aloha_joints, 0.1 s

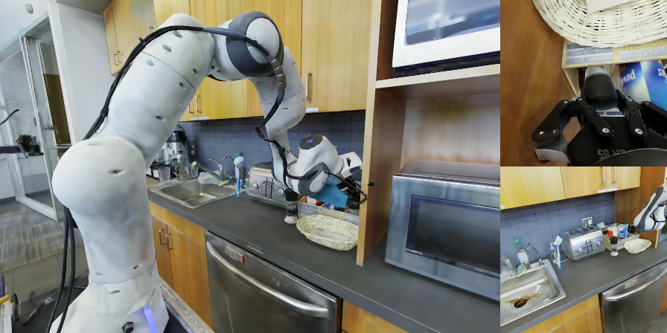R joints -26 34 11 -121 6 202 -13, 708 -210 142, 72 -18 -67, 24 97 0, 54. Camera -118 -436 421, 73 66 -18, 66 -75 -3
[-0.456, 0.586, 0.190, -2.116, 0.097, 3.531, -0.233, 0.62]

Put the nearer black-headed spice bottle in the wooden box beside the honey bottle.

[-0.456, 0.586, 0.190, -2.116, 0.097, 3.531, -0.233, 0.22]
